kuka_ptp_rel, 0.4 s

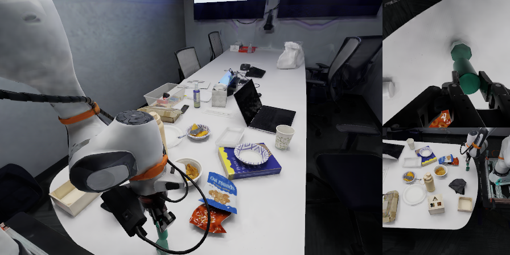R joints 0 4 -33 -169 4 173 -16, 259 -186 138, -2 -3 -100, 36 93 -3, 29. Camera 27 -412 649, 76 37 -53, 41 -91 -4

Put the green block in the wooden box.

PTP_REL {A1 24.08, A2 -19.36, A3 -25.96, A4 -1.31, A5 -44.96, A6 -16.32, A7 28.30}
GRIP(0.0)
